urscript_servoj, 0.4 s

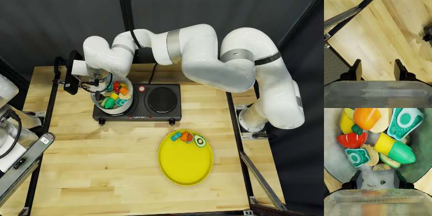R joints -10 42 -108 3 52 -11, 112 168 156, 0 25 -97, -100 0 0, 62. L joints -37 -40 -39 0 79 0, -171 308 285, 0 0 -100, 80 -60 0, 59. Camera -299 -82 886, 40 -2 -91, -4 -100 1
servoj([-0.1710, 0.7337, -1.8929, 0.0560, 0.9101, -0.1988]) # right
rq_move(77) # right
servoj([-0.6464, -0.6994, -0.6831, 0.0038, 1.3768, -0.0002]) # left
rq_move(86) # left

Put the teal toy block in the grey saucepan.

servoj([-0.1370, 0.4713, -1.5908, 0.0523, 0.8693, -0.1821]) # right
rq_move(84) # right
rq_move(84) # left
